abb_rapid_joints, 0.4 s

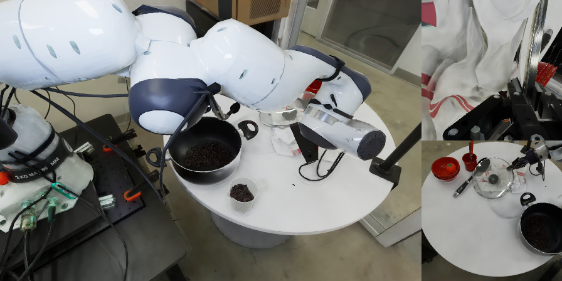R joints -36 80 18 -52 49 121 -56, 768 -178 85, 46 71 -53, -9 63 77, 14. Camera 158 -479 634, 36 57 -74, 82 -57 -4
MoveAbsJ [-36.1,80.5,17.8,-52.0,49.1,121.0,-55.5], vmax, fine, tool0;
g_MoveTo 14.2;

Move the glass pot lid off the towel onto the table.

MoveAbsJ [-36.5,78.2,17.7,-54.9,49.6,121.5,-55.9], vmax, fine, tool0;
g_MoveTo 0.0;
